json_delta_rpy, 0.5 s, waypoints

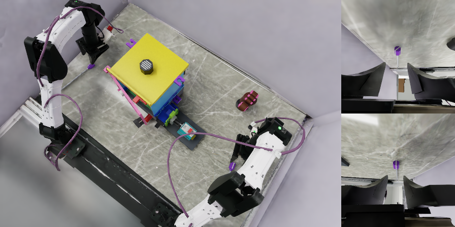R 367 -381 68, -27 -2 -96, 20 -98 -3, 49. L 371 460 72, -22 5 -97, -20 -98 0, 68. Camera 201 -149 883, 20 15 -97, 58 -81 0

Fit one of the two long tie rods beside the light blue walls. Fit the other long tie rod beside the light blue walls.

{"right": {"position": {"x": -14.4, "y": -2.9, "z": -51.2}, "rotation": {"roll": -1.0, "pitch": -1.3, "yaw": -0.9}, "grip": 0.58}, "left": {"position": {"x": -9.6, "y": 2.5, "z": -47.2}, "rotation": {"roll": 1.8, "pitch": 8.4, "yaw": 1.0}, "grip": 0.53}}
